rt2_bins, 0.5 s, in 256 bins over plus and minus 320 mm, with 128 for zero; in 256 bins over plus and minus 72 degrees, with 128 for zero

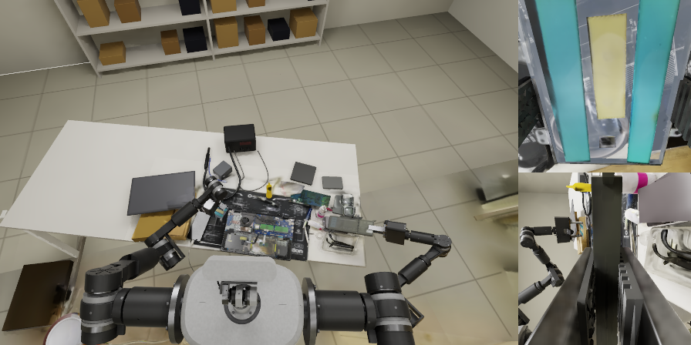R 395 -555 184, 32 88 -34, -9 -33 -94, 9. L 536 193 71, 0 3 -100, -90 45 1, 72. Camera -108 -47 1428, 54 1 -84, 2 -100 0

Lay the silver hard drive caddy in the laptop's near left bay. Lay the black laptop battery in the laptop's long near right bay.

0 128 128 128 128 128 128 255 85 101 123 128 127 153 157
